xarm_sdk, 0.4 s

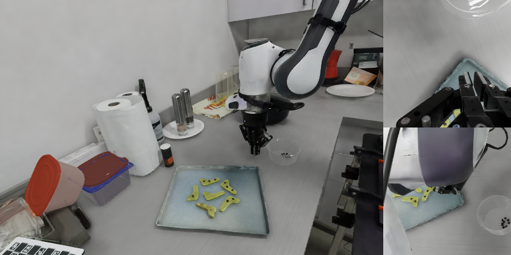R 469 59 87, -2 -1 -100, -91 42 1, 12. Camera 251 594 488, 60 -66 -45, -77 -62 -13
arm.set_servo_cartesian([469.5, 58.7, 87.2, 179.3, -0.8, -114.5])
arm.set_gripper_position(114)

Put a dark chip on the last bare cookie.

arm.set_servo_cartesian([447.0, 4.6, 98.9, 179.7, 0.1, -117.2])
arm.set_gripper_position(112)
